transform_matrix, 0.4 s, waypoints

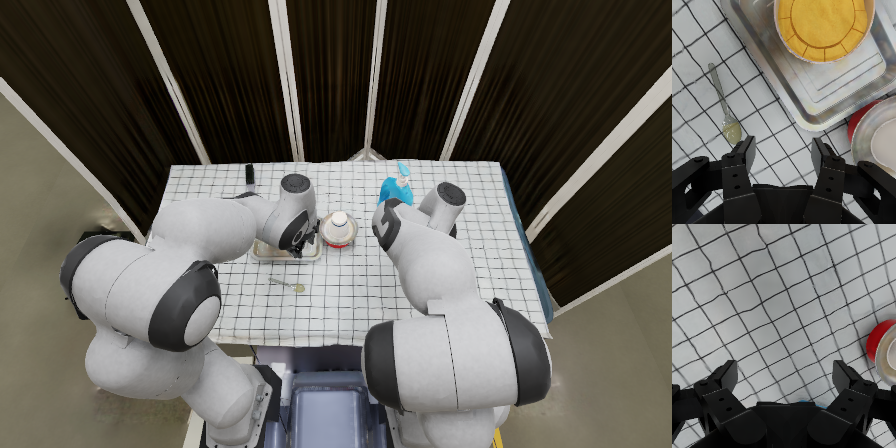R 375 -231 163, 7 14 -99, 43 89 16, 85. L 394 77 136, 0 2 -100, 83 -56 -1, 50. Camera -112 -34 1114, 52 1 -85, 2 -100 0
right matrix: -0.898 0.433 0.074 0.375 0.439 0.887 0.144 -0.231 -0.003 0.162 -0.987 0.163; gripper: 0.085
left matrix: 0.560 0.829 0.002 0.394 0.829 -0.560 0.016 0.077 0.015 -0.008 -1.000 0.136; gripper: 0.050

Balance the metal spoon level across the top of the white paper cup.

right matrix: -0.898 0.434 0.073 0.375 0.440 0.887 0.143 -0.231 -0.002 0.161 -0.987 0.163
left matrix: 0.309 0.951 0.002 0.322 0.951 -0.309 -0.001 0.141 -0.001 0.002 -1.000 0.054; gripper: 0.029
